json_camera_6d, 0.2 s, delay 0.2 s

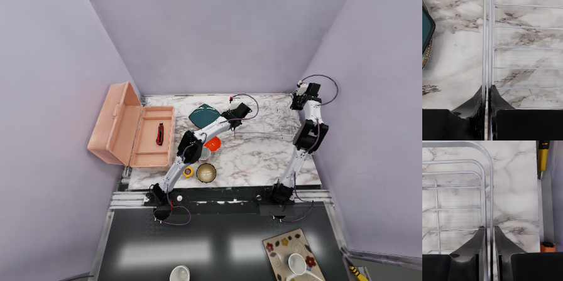R 535 -225 1091, 1 -27 96, 100 2 0, 9. L 144 -126 1043, 9 -33 94, 99 -4 -11, 7. Camera 950, 0 -49 -87
{"right": {"position": [0.535, -0.225, 1.091], "rotation": [0.021, -0.962, -0.272, 1.000, 0.022, 0.000], "gripper": 0.009}, "left": {"position": [0.144, -0.126, 1.043], "rotation": [-0.076, -0.944, -0.322, 0.993, -0.041, -0.112], "gripper": 0.007}}

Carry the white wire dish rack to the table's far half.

{"right": {"position": [0.538, -0.211, 1.112], "rotation": [0.033, -0.970, -0.241, 0.999, 0.037, -0.011], "gripper": 0.026}, "left": {"position": [0.146, -0.117, 1.064], "rotation": [-0.055, -0.956, -0.289, 0.992, -0.019, -0.124], "gripper": 0.026}}
